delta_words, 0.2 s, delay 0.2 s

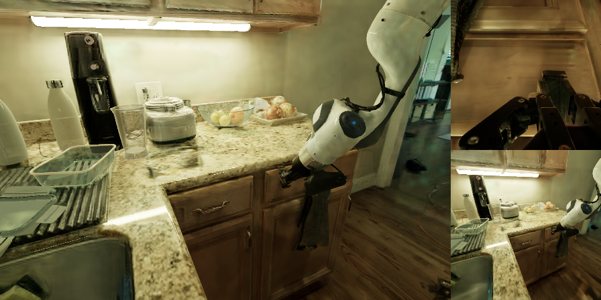R 207 405 709, -26 77 58, -92 0 -40, 20. Camera 314, -1 36 93, 100 3 0

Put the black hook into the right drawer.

R right 40 down 3 near 88 tipnear 1 tipright 1 close 20
